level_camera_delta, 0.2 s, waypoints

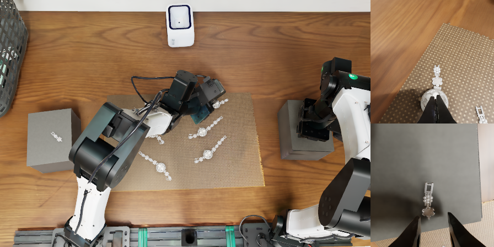R 342 782 282, 0 100 -2, -23 -2 -97, 22. L 112 863 403, 71 59 38, 48 -1 -88, 1. Camera 903, 3 93 36, 100 -3 0

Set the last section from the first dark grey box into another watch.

R506504501500510500501 L507500504500497500499
